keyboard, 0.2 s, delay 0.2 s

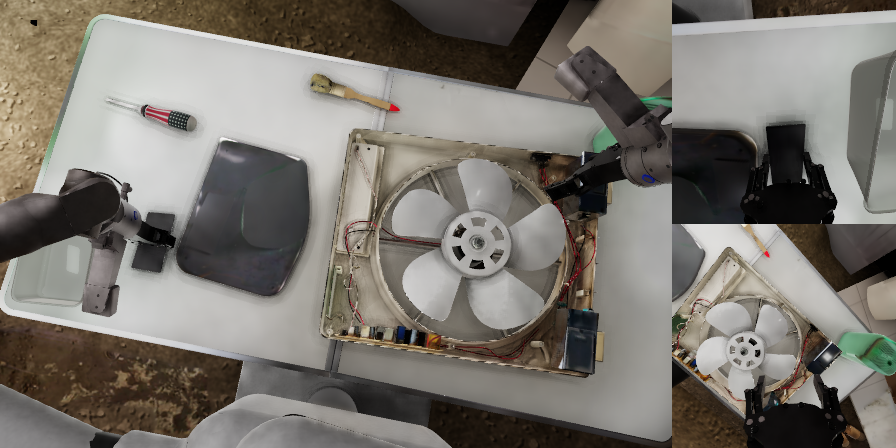R 329 747 226, -11 98 15, 83 1 55, 70. L -331 1002 183, 0 100 0, -98 0 19, 51. Camera 1019, 0 98 21, 100 0 0

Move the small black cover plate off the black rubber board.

L> x12
